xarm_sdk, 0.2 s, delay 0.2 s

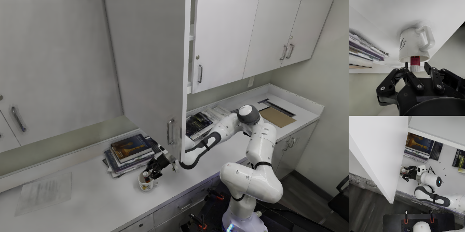R 530 108 108, 42 69 -58, -83 56 7, 54. Camera -58 636 1056, 48 -67 -56, -81 -59 0
arm.set_servo_cartesian([529.5, 108.4, 107.5, 173.5, 54.2, -129.3])
arm.set_gripper_position(521)

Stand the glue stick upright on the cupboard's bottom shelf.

arm.set_servo_cartesian([533.5, 109.3, 102.6, 173.4, 53.1, -130.0])
arm.set_gripper_position(482)
